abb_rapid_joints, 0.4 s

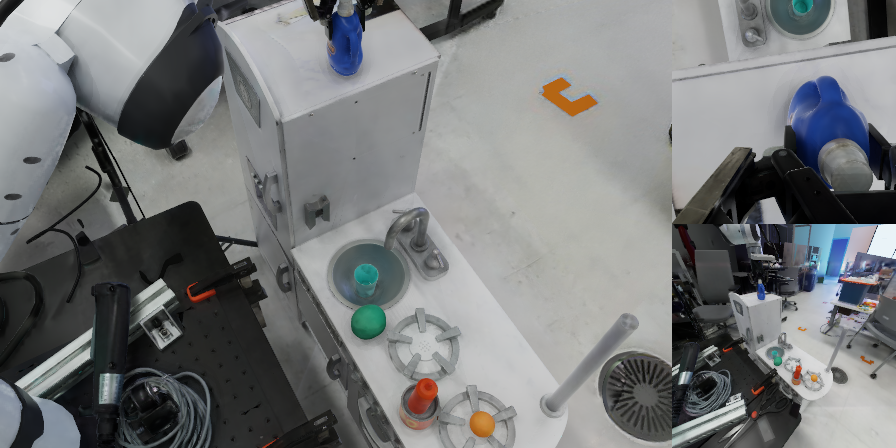R joints 15 51 31 -64 -31 101 -40, 625 378 458, -4 -16 -99, -100 7 2, 48. Camera 272 -329 1133, 23 48 -84, 90 -43 0
MoveAbsJ [15.0,51.2,30.7,-64.0,-30.9,100.8,-40.4], vmax, fine, tool0;
g_MoveTo 48.2;

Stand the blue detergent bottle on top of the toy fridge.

MoveAbsJ [15.7,52.3,30.4,-62.7,-31.5,101.6,-40.6], vmax, fine, tool0;
g_MoveTo 7.8;
